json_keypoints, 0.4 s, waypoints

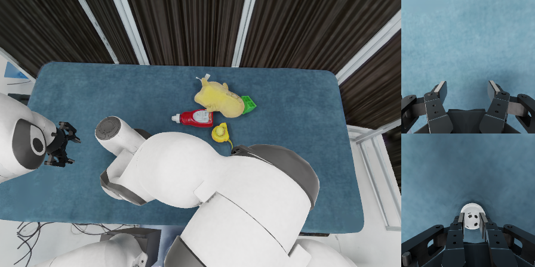R 339 225 38, -1 0 -100, 75 -66 0, 21. L 322 422 174, 0 0 -100, 100 -3 0, 60. Camera 154 -30 863, 36 4 -93, 8 -100 -1
{"right": {"points": [339.5, 225.2, 157.9, 323.4, 238.1, 37.9, 354.0, 211.0, 37.8]}, "left": {"points": [321.9, 422.2, 293.8, 362.4, 421.2, 173.9, 282.3, 423.4, 173.6]}}

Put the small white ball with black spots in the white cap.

{"right": {"points": [338.8, 224.1, 163.3, 315.0, 244.7, 43.4, 361.4, 203.6, 43.2]}, "left": {"points": [322.0, 422.1, 293.7, 362.4, 421.2, 173.8, 282.6, 423.4, 173.5]}}
